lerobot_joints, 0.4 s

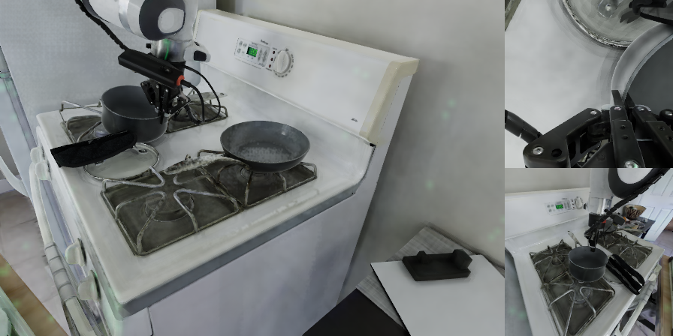R joints -34 16 48 -126 2 137 -7, 523 171 73, -7 21 -97, -30 93 23, 5. Camera 68 -461 420, 68 50 -55, 62 -78 6
{"j1.pos": -33.6, "j2.pos": 15.6, "j3.pos": 48.2, "j4.pos": -125.7, "j5.pos": 2.1, "j6.pos": 136.6, "j7.pos": -6.7, "grip.pos": 5}

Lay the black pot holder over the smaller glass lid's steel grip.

{"j1.pos": -32.4, "j2.pos": 15.6, "j3.pos": 48.1, "j4.pos": -124.9, "j5.pos": 0.6, "j6.pos": 136.0, "j7.pos": -4.4, "grip.pos": 0}
